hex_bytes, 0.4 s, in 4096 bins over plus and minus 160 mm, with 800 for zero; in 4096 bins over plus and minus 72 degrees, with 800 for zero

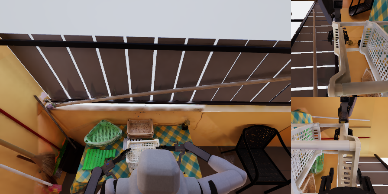R 110 975 356, -100 -1 -4, 1 -100 2, 51. L -102 970 337, 79 3 62, -2 100 -1, 51. Camera 1280, 1 73 68, 100 -2 0

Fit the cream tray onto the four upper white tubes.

7FF80160380577F8033907FD8096047FD80480136B
